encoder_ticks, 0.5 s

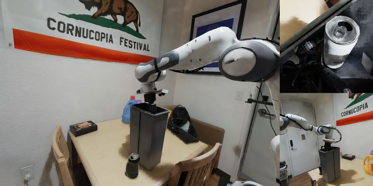R joints 19 22 -34 -93 9 92 -64, 557 -92 292, -32 5 -95, -68 68 27, 71. Camera 194 502 569, 62 -76 -17, -76 -64 7
2269,2296,1665,995,2154,3097,1321,71

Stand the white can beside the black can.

2243,2341,1675,995,2204,3102,1320,72
